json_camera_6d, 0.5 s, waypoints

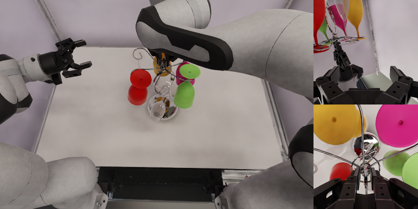R 24 -154 768, 0 49 87, 94 31 -17, 17. L -253 -186 777, 94 -31 11, -33 -89 30, 85. Camera 947, -1 -50 -87
{"right": {"position": [0.024, -0.154, 0.768], "rotation": [0.353, -0.818, 0.454, 0.936, 0.309, -0.171], "gripper": 0.017}, "left": {"position": [-0.253, -0.186, 0.777], "rotation": [-0.001, 0.323, 0.947, -0.327, -0.894, 0.305], "gripper": 0.085}}

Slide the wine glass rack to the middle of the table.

{"right": {"position": [0.026, -0.148, 0.771], "rotation": [0.353, -0.815, 0.461, 0.936, 0.304, -0.178], "gripper": 0.057}, "left": {"position": [-0.253, -0.186, 0.777], "rotation": [0.004, 0.322, 0.947, -0.325, -0.895, 0.306], "gripper": 0.085}}
